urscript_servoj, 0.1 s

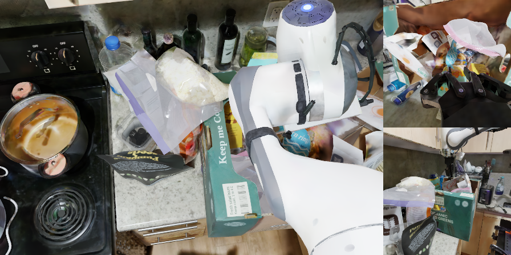R joints 5 4 -5 -107 -17 112 -9, 590 -63 354, 3 -27 -96, -23 93 -27, 45. Camera 217 167 1011, 44 3 -90, 9 -100 1
servoj([0.0853, 0.0676, -0.0869, -1.8694, -0.2909, 1.9624, -0.1489])
rq_move(125)

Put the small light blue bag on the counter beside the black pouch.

servoj([0.0668, 0.1270, -0.0951, -1.8828, -0.3368, 2.0100, -0.1258])
rq_move(127)
